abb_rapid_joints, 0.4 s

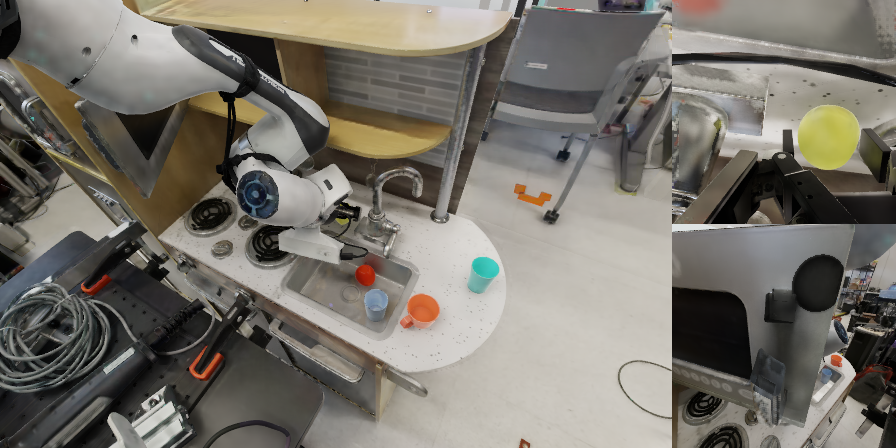R joints 16 74 -21 -81 144 161 -137, 713 -60 22, 64 5 -77, -19 98 -10, 53. Camera 287 -381 602, 50 41 -76, 55 -83 -9
MoveAbsJ [16.2,74.0,-21.3,-81.4,144.3,160.7,-137.0], vmax, fine, tool0;
g_MoveTo 53.3;

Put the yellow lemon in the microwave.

MoveAbsJ [16.4,74.4,-21.5,-80.9,144.1,161.1,-136.0], vmax, fine, tool0;
g_MoveTo 0.2;
